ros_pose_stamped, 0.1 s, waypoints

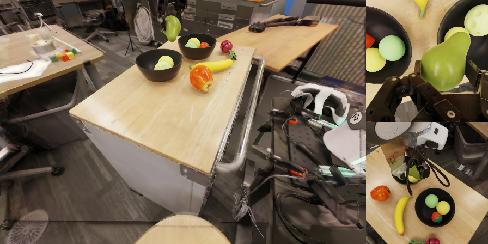R 656 -82 148, -2 -2 -100, 40 92 -3, 67. Camera 370 446 305, 29 -61 -74, -91 -41 -2
pose: {position: {x: 0.6558, y: -0.0817, z: 0.1479}, orientation: {x: -0.204, y: -0.979, z: 0.014, w: 0.010}}
gripper: {position: 0.0670}

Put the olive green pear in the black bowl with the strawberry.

pose: {position: {x: 0.6262, y: -0.1078, z: 0.1477}, orientation: {x: -0.246, y: -0.969, z: 0.000, w: -0.001}}
gripper: {position: 0.0273}
